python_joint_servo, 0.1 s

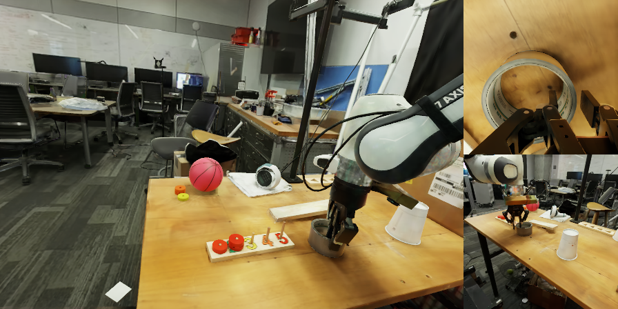R joints -7 1 22 -141 -1 143 -50, 465 119 44, 1 0 -100, -90 43 -1, 27. Camera 106 510 387, 91 -28 -32, -26 -96 11
arm.servo_j([-0.128, 0.017, 0.376, -2.460, -0.014, 2.497, -0.881])
arm.gripper.move(0.027)

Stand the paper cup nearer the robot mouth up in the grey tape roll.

arm.servo_j([-0.127, 0.017, 0.377, -2.457, -0.007, 2.482, -0.885])
arm.gripper.move(0.030)
